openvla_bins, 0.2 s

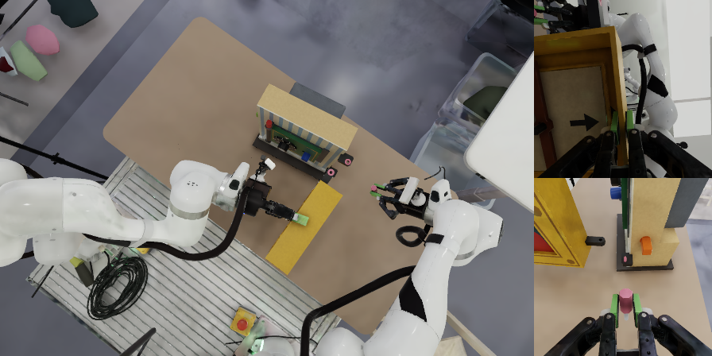R 343 39 1104, -69 -28 66, 47 -88 12, 16. L 90 106 895, 93 35 -6, -1 -13 -99, 7. Camera 1267, 0 -14 -99

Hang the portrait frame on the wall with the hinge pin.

128 128 128 128 128 128 0 146 123 129 128 128 128 0
